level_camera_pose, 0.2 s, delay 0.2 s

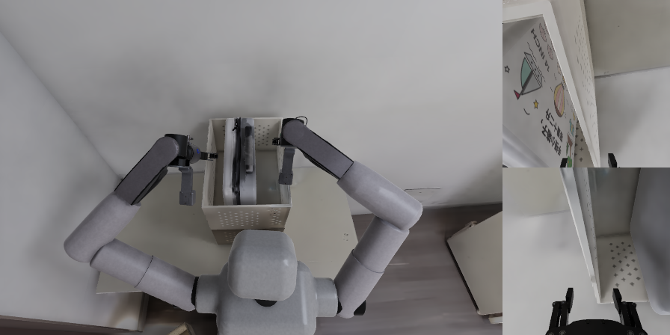R 119 781 610, 5 83 55, -99 -3 13, 55. L -170 778 554, 10 83 55, -99 4 12, 56. Camera 1286, -1 84 55, 100 1 0
R530695403505583555401497513055 L457694389510583555401504512056

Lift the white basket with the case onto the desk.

R529695402507583556401500513055 L458694388507583555401500512055
